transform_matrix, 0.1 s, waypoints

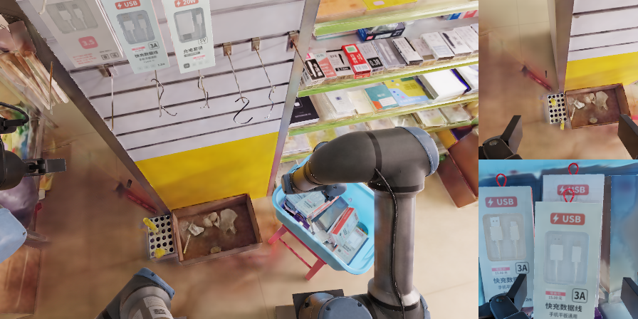R 477 -445 638, -21 -12 -97, -81 -53 24, 88. L 380 369 1278, 48 0 -88, 1 -100 1, 88. Camera 55 -48 1869, 46 -4 -89, -9 -100 0
right matrix: 0.546 -0.812 -0.206 0.477 -0.838 -0.533 -0.117 -0.445 -0.015 0.237 -0.972 0.638; gripper: 0.088
left matrix: 0.876 0.007 0.482 0.380 0.009 -1.000 -0.002 0.369 0.482 0.006 -0.876 1.278; gripper: 0.088

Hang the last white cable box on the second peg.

right matrix: 0.543 -0.812 -0.215 0.476 -0.839 -0.532 -0.110 -0.441 -0.025 0.240 -0.970 0.640
